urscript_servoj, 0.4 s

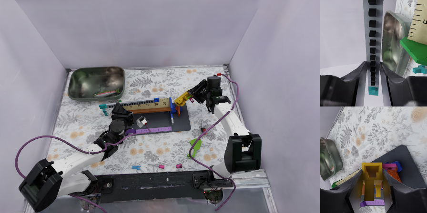R joints 2 91 66 -15 -11 52, 435 -229 169, 75 21 -63, -38 -64 -67, 33. L joints -43 73 31 29 -33 80, 346 153 202, 97 -14 -19, -20 -1 -98, 22. Camera -81 -27 966, 48 -3 -88, -4 -100 1
servoj([0.0355, 1.5859, 1.1499, -0.2604, -0.1876, 0.8996]) # right
rq_move(165) # right
servoj([-0.7489, 1.2824, 0.5478, 0.5003, -0.5818, 1.3968]) # left
rq_move(194) # left

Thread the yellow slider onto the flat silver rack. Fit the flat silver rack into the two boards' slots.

servoj([0.0398, 1.4647, 0.9137, 0.1165, -0.2684, 1.2427]) # right
rq_move(255) # right
rq_move(255) # left
